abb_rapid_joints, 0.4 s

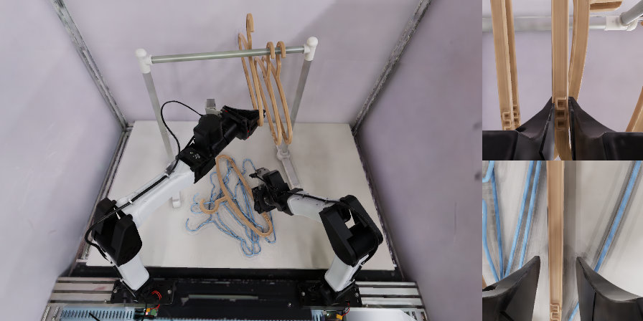R joints 31 101 50 -4 -8 7, 318 -87 22, 43 40 -81, 49 -85 -17, 37. L joints -37 101 91 12 -1 -90, 431 -60 415, 80 -59 4, -3 2 100, 12. Camera -116 -4 958, 57 0 -82, 1 -100 1
T_ROB_R: MoveAbsJ [31.0,101.5,50.4,-3.6,-7.6,6.6], vmax, fine, tool0;
T_ROB_R: g_MoveTo 36.7;
T_ROB_L: MoveAbsJ [-37.5,101.4,90.7,12.2,-0.6,-89.6], vmax, fine, tool0;
T_ROB_L: g_MoveTo 11.9;

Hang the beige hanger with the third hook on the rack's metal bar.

T_ROB_R: MoveAbsJ [31.1,102.5,51.5,-2.5,-7.5,6.8], vmax, fine, tool0;
T_ROB_R: g_MoveTo 37.3;
T_ROB_L: MoveAbsJ [-39.0,103.2,84.6,19.5,-2.1,-88.8], vmax, fine, tool0;
T_ROB_L: g_MoveTo 0.0;
